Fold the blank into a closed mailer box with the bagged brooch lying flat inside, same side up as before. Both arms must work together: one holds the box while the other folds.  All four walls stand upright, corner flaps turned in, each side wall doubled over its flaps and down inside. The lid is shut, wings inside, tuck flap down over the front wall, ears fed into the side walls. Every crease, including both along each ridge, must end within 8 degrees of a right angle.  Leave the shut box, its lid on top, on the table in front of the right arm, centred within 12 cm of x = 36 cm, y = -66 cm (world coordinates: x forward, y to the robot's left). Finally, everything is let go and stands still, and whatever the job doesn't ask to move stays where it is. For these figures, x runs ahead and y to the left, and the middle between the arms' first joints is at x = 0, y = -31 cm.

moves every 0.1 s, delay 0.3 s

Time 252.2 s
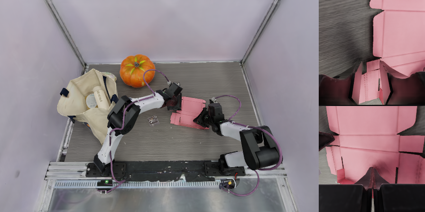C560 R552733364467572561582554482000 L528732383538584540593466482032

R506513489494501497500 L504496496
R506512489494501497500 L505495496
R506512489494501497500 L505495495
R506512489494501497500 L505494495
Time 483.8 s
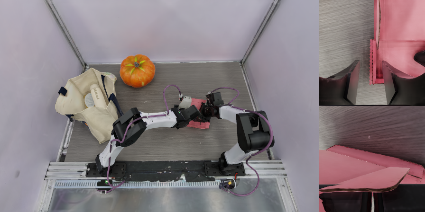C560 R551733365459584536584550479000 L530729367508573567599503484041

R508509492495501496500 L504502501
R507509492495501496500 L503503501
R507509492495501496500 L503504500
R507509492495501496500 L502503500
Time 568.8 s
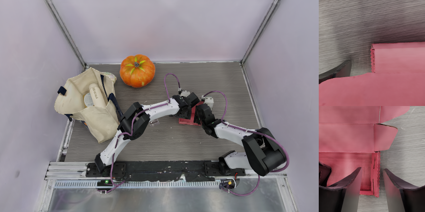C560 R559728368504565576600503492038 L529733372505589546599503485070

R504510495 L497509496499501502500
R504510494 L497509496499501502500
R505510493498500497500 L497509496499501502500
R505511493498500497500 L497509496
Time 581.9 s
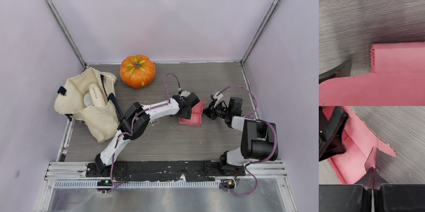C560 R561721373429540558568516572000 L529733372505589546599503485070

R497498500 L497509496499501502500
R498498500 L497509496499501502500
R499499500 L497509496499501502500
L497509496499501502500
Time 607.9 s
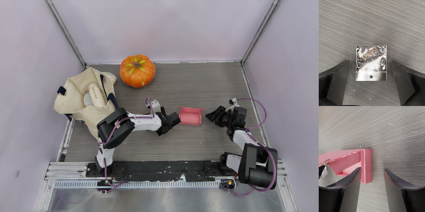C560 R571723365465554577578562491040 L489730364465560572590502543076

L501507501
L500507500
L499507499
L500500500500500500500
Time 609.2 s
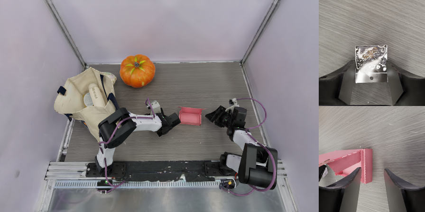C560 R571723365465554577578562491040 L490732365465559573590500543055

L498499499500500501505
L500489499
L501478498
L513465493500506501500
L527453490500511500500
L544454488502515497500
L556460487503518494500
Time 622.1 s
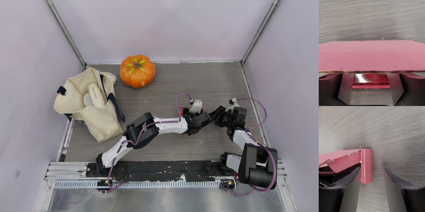C560 R571723365465554577578562491040 L545732369509560579599501488066

hold
R498500499499498501460 L500496500
R496500499498497502460 L500492499
R494500498496496503472 L500487498499498500500
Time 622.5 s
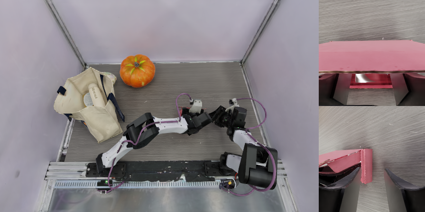C560 R571723365465554577578562491040 L545732369509560579599501488064

R492499498495495504500 L499483497498497500500
R487498499493492505500 L498483496495497501500
R482498499491490507500 L498485495493498500500
R483499498493491506500 L498489495494498499500
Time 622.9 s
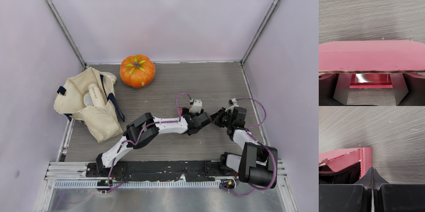C560 R571723364464556575577563490000 L545731368508561579599502488064

R483500496492491506500 L496493494493499500500
R484500495493491506500 L496493495493499499500
R484499496493491506500 L497491497494499499500
R487498497495492505500 L499488499495498498500
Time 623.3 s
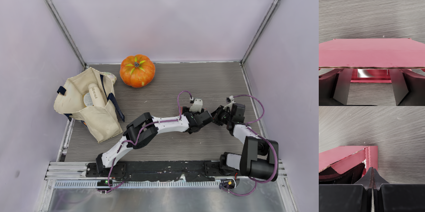C560 R567723365456559568574566491000 L544730367506565576599504489064

R489500496495493504500 L499488501495498497500
R489501497495493504500 L499489501493498497500
R489502498495493504500 L498491500492498498500
R489503498495492504500 L497491500491498498500
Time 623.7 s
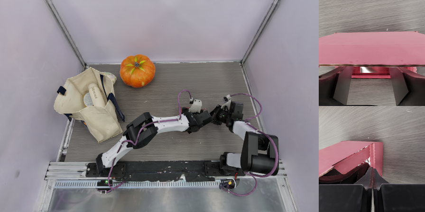C560 R564724364450561562572568491000 L543730365505569572599504489064

R491501498497494503500 L499491500493498498500
R493499498498495503500 L498495499495498499500
R495497498499496502500 L499495500497498499500
R496496499500497502500 L500495501
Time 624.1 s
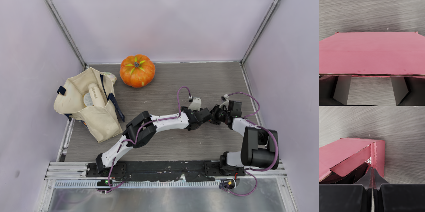C560 R562725364446563556571569490000 L543729365505574567599503489064

R496497499500497502500 L501494501
R496497499500498502500 L501494502
R497498499 L501495502
R498498499 L500496502
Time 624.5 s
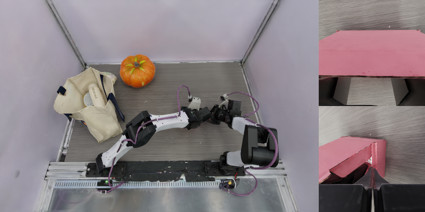C560 R562725364445563555571570491000 L542730364505575566599503489064

L499498501
hold
hold
hold
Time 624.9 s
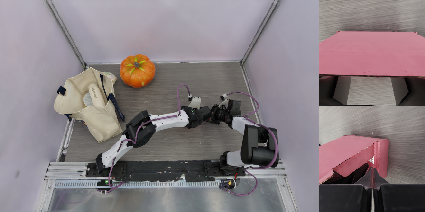C560 R561725364444562555570571492000 L543728365505575566600502490064

hold
R499503501
R499505501
R499506501
R500506502
R500505502
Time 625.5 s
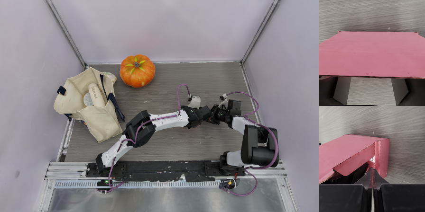C560 R561725364443562554570571492000 L542728365505575565600502491064

R500506502
R500505501
R501505500
R501504499
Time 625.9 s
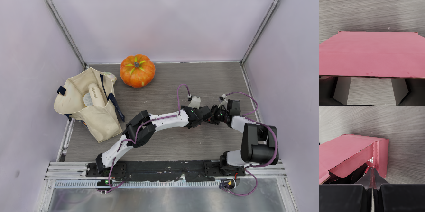C560 R560726364443562553570571492000 L542728365505575565600502491064

R501504498
R500504498
R501504498
R501505498
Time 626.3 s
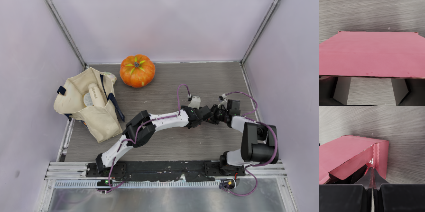C560 R560726364443562554570571493000 L542728365505575565600502491064

R500505497
R500503498
R501502499
R501502499
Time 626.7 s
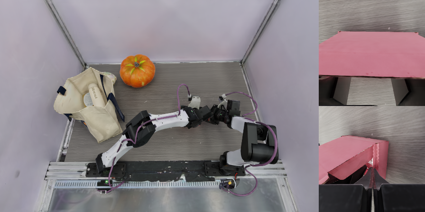C560 R560726364443561554570571493000 L542728365505575565600502491064

R501502499
R501502499
R501502499
R501502499
R501502499
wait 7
L500501498503500500500
R501502499 L500503496506500500500
R501502499 L499503495507500500500
R501502499 L497500496507499500500
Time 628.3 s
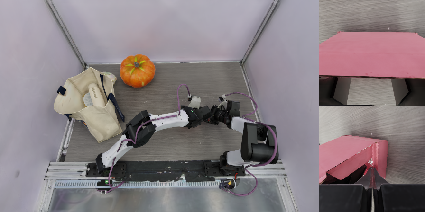C560 R560727364443561555570571493000 L543728365505575566600501491064

R501502499 L500493497507500499500
R500502499 L500490497507500499500
R500502499 L498490497505500499500
R500502499 L498490496504500499500
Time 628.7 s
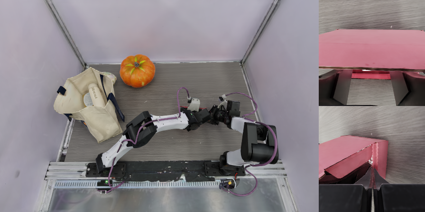C560 R560727364443561555570571493000 L542732365504573568600502491064

R500502499 L498490496
R500502499 L498491496
R501502499 L498491496
R501502499 L498491497
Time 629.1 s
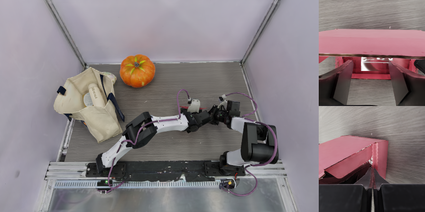C560 R560727364443561555570571493000 L542732364505571571600502491064

R501502499 L498491497
L499491499
R500502499 L499492501
R500502499 L498495502
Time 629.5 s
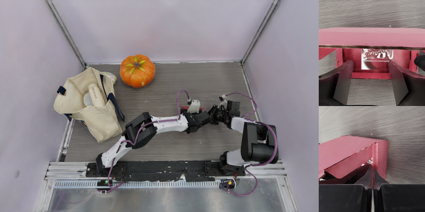C560 R560727364443561555570572493000 L542731363506570571600502491064

R500502499 L497498502
R501502499 L497501501
R501502499 L498502501
R501502499 L498502501
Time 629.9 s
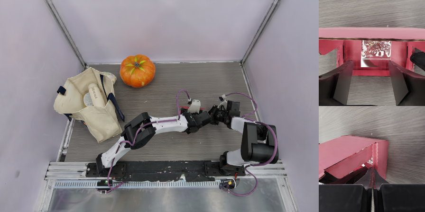C560 R560727364443561555570572493000 L543729363506569572600501491064

R500502499 L498501501
R500502499
hold
hold
R501502499
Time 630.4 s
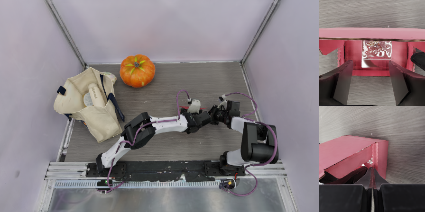C560 R560727364443561555569572493000 L542729363506569572600501491064

R501502499 L499495500500500500460
R501502499 L499489500500500500460
R500502499 L498485498500500500460
L498481495500500500475
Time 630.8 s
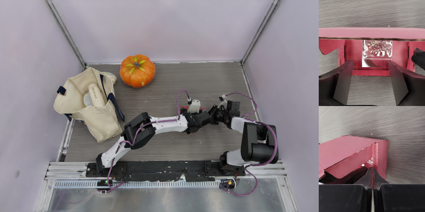C560 R560727364443561555569572493000 L542729363505569572600502491054

R500502499 L499482488500500499479
R501502499 L499486482501500498492
R501502499 L501490483
R501502499 L500500482
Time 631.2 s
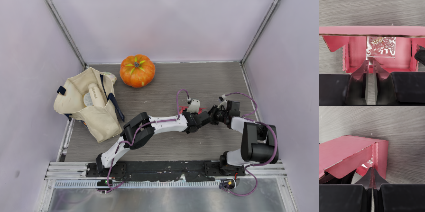C560 R560727364443561555569572493000 L540727362504570571600504491005

R500502499 L500507485
R500502499 L498511488
R500502499 L500507493
R501502499 L503505496501498497500
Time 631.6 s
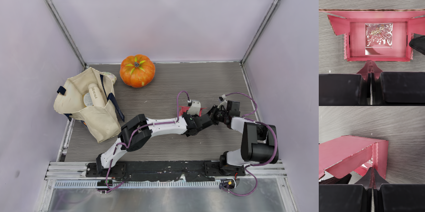C560 R560727364443561555569572493000 L540724357506569572599503490000

R501502499 L505505499501499497500
R501502499 L504507501501499497500
R501502499 L505509501
L505509502
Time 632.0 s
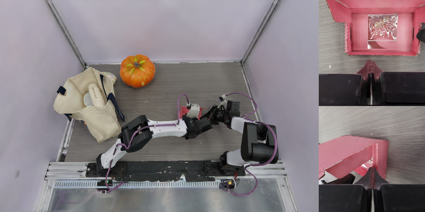C560 R560727364443561555569572493000 L539727355504570571599504490000

R500502499 L505508504
R500502499 L505508504
R500502499 L504508503
L504507501
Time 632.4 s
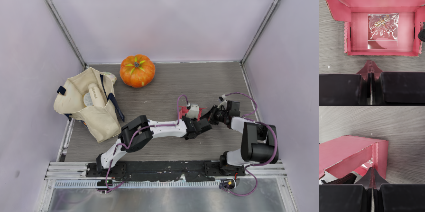C560 R560727364443561555569572493000 L539728355505570572599503491000

R501502499 L504508501
R501502499 L503508501
R501502499 L503508501
R501502499 L502508501
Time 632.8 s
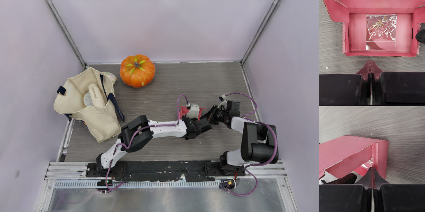C560 R560727364443561555569572493000 L540728355505569572600502491000

R500502499 L501508500
R500502499 L500508500
R500502499 L499508499
R501502499 L499508499
R501502499 L498506500
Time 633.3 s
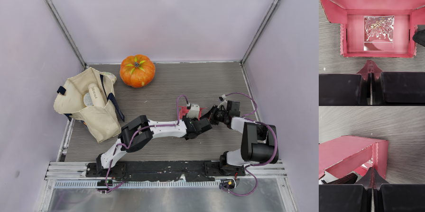C560 R560727364443561555569572493000 L541728355507569572600500491000

R501502499 L499504500
R501502499
R500502499
R500502499
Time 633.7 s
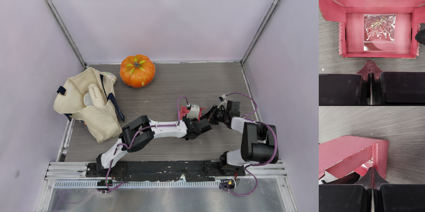C560 R560727364443561555569572493000 L540730355506569572600502491000

L500499501
R501502499
R501502499 L500499502
R501502499 L501499503
R501502499 L501499503
R500502499 L501499503
R500502499 L501498503
R500502499 L501497504
R501502499 L501497504
R501502499 L501497505
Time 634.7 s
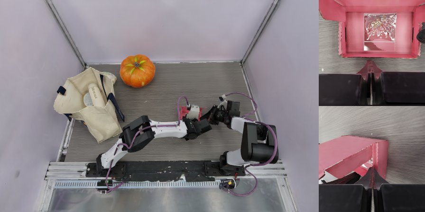C560 R560727364443561555569572493000 L540730355505569572600502490000

R501502499 L501497504
R501502499 L502497504
R501502499 L502497504
R500502499 L502497504
R500502499 L502497504
R500502499 L502496503
R501502499 L503497502
R501502499 L503498500
R501502499 L502499499
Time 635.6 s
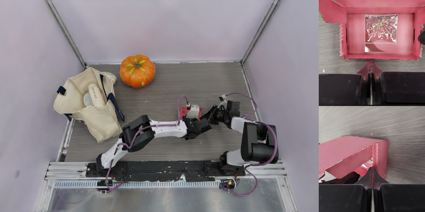C560 R560727364443561555569572493000 L540730356505569572600503491000

R501502499
R501502499
hold
L500501499
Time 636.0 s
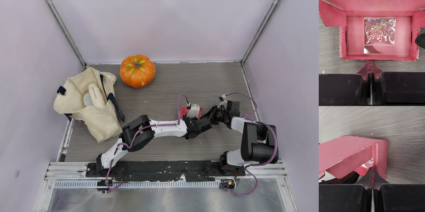C560 R560727364443561555569572493000 L540730357506569572600502491000

R500502499 L500501499
R500502499 L500500500
R501502499 L500501500
R501502499 L500501501
R501502499
R500502499
R501502499
R501502499
R501502499
R501502499
R501502499
R500502499
hold
R500502499
R501502499
R501502499
R501502499 L500500500
R501502499
R501502499 L500500501
R501502499
R500502499
R500502499
R501502499
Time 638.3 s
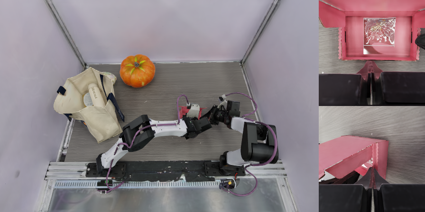C560 R560727364443561555569572493000 L541730357506569572600502490000

R501502499
R501502499
R501502499
R501502499
R501502499
R500502499
R500502499
R501502499
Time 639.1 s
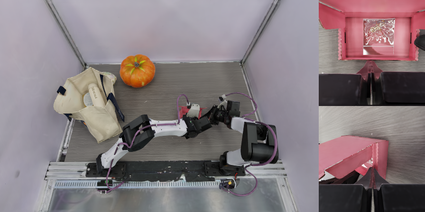C560 R560727364443561555569572493000 L541730357506569572600501490000

R501502499 L498500495
R501502499 L496499490
R501502499 L495484488501505500500
R501502499 L493469485502509500500
R501502499 L491459488503516500500
R500502499 L496446494504521496500
R500502499 L501442498504526494500
R501502499 L504446499504529493500
R501502499 L501453503504529495500
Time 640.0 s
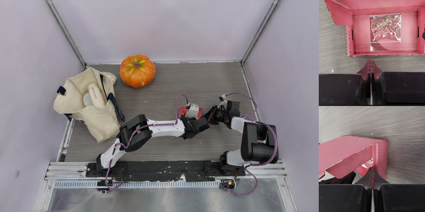C560 R560727364443561555569572493000 L537727356508570571598506484000

R501502499 L499458504504530496500
R501502499 L501462506504531495500
R501502499 L503464507504533494500
R501502499 L504465509504534493500
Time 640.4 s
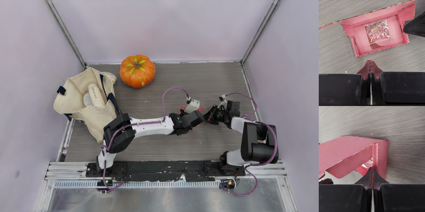C560 R560727364443561555569572493000 L536713356527568569592503461000

R501502499 L505466510504534493500
R501502499 L505467508504535493500
R501502499 L506466506504536492500
R500502499 L508470506504536492500
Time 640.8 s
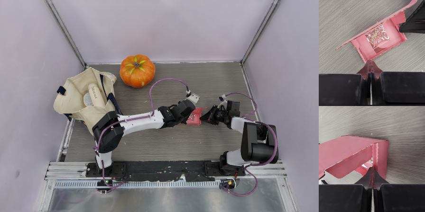C560 R560727364443561555569572493000 L534705362547567558577502436000

R500502499 L511472508504537491500
R501502499 L514472510504537490500
R501502499 L517474511504537489500
R501502499 L515485510502537492500
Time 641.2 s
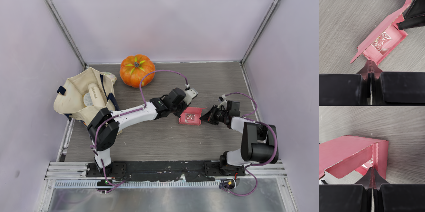C560 R560727364443561555569572493000 L532703367560567545559501420000

L512496506500538495500
R501502499 L510504502499537497500
R501502499 L510506498499536497500
R501502499 L509508495498535497500
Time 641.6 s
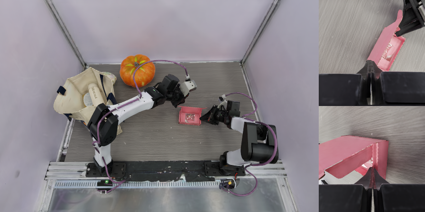C560 R560727364443561555569572493000 L534696375575560528535501406000

R501502499 L508509493498535497500
R501502499 L506510494497534497500
R501502499 L504510493496533497500
R500502499 L502515487495530497500
